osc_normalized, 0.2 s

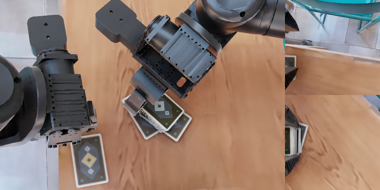R 339 47 22, 0 0 -100, 72 -70 0, 53. L 273 203 38, 0 1 -100, 14 -99 -1, 69. Camera 150 194 696, 26 -20 -94, -6 -98 19

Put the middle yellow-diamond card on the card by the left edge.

[0.147, -0.087, 0.031, 0.000, -0.001, 0.001, 0.01, 0.006, -0.138, -0.005, 0.001, -0.001, 0.125, -0.48]
